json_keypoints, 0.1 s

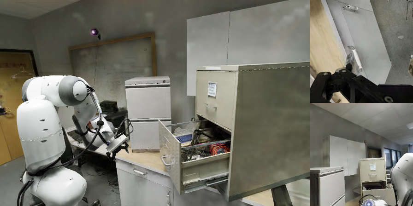R 462 154 186, 35 -19 -92, -86 31 -39, 88. Camera -173 -562 784, 81 54 -23, 55 -84 -5
{"arm": {"points": [420.1, 175.7, 295.7, 508.8, 136.7, 206.9, 415.9, 170.3, 164.4]}}

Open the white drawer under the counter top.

{"arm": {"points": [442.1, 189.9, 260.9, 538.8, 160.0, 177.0, 445.6, 185.3, 129.5]}}
